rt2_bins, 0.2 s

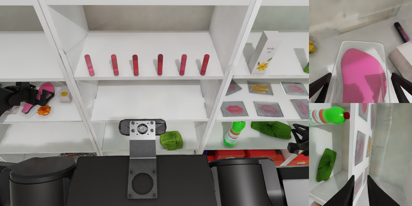R 283 -556 60, 91 19 -38, 37 8 92, 21. L 504 456 31, 74 -32 -60, -40 -92 -1, 99. Camera -144 -15 715, 65 -2 -76, -2 -100 1

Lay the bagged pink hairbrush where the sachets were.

0 128 128 128 128 128 128 200 128 128 129 128 128 128 2
